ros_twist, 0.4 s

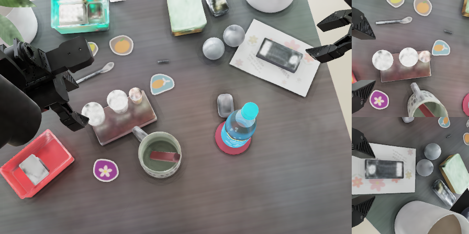R 574 -327 119, 26 43 -87, 85 -52 0, 69. L 452 231 151, 5 -17 -98, -97 -26 0, 74. Camera 182 41 967, 27 -2 -96, -9 -100 0

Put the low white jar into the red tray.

right_twist: {linear: {x: 0.000, y: 0.000, z: 0.000}, angular: {x: 0.00, y: 0.00, z: 0.00}}
right_gripper: {position: 0.068}
left_twist: {linear: {x: 0.004, y: -0.018, z: -0.116}, angular: {x: 0.00, y: 0.00, z: 0.00}}
left_gripper: {position: 0.074}
